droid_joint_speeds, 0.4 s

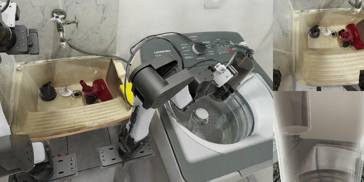R joints -73 90 32 64 6 6, 112 -572 429, 19 -98 9, -97 -20 -10, 84. L joints 3 67 94 -81 5 5, 249 144 530, 58 -5 -81, -8 -100 0, 94. Camera -249 1 921, 57 -29 -77, -29 -95 14

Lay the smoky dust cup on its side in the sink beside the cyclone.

[-0.02, -0.25, 0.10, -0.41, -0.06, -0.10, 0.54, 0.00, 0.00, 0.00, 0.00, 0.00, 0.00, 0.00]
